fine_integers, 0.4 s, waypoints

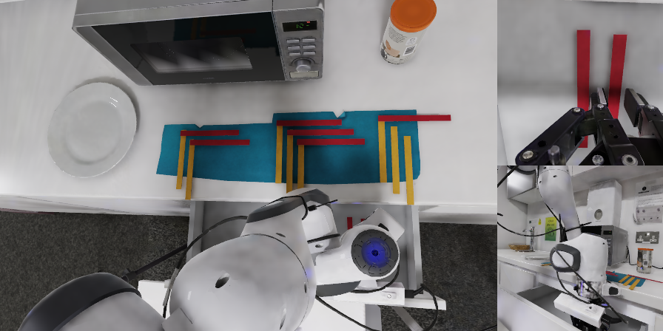R 278 -278 -173, 0 0 -100, -4 100 0, 26. Camera 293 -198 714, 20 21 -96, 5 -98 -20
27788,-27802,-17334,677,-31373,7,2579

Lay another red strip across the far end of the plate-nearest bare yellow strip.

28067,-27825,-18165,679,-31384,-100,2619
